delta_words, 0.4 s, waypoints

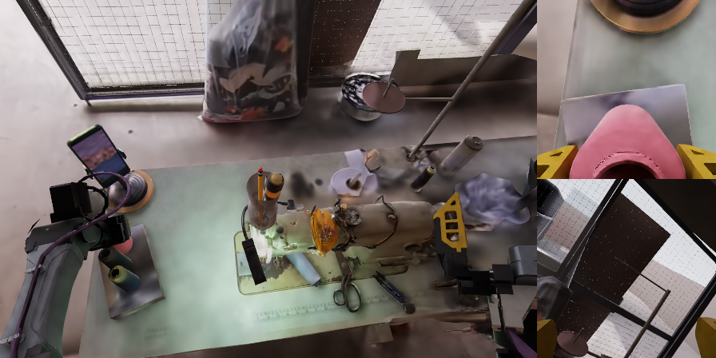R 249 257 138, -4 -33 94, 81 -57 -17, 76. L -350 731 277, -13 91 40, 95 0 30, 50. Camera 852, 5 86 52, 100 -5 0

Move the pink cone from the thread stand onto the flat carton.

R open 1 L down 2 away 3 cw 1 close 14
